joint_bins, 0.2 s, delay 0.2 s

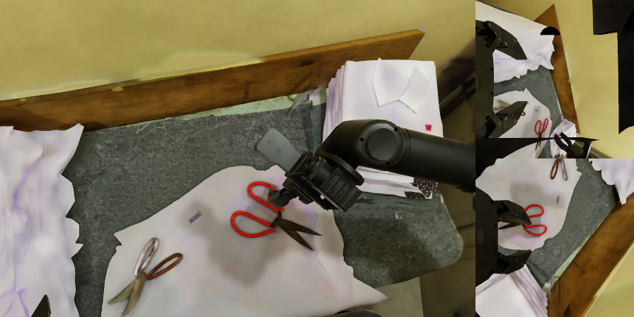R joints -69 -44 68 -116 -145 62 -79, 389 -84 135, 27 13 -95, 64 -76 8, 74. L joints 37 25 81 -147 27 64 -74, 268 436 251, 75 -34 -57, -42 -91 0, 108. Camera 173 67 1015, 31 -6 -95, -20 -98 0

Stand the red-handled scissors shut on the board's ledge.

120 136 142 136 127 125 136 173 128 128 128 128 128 128 128 255
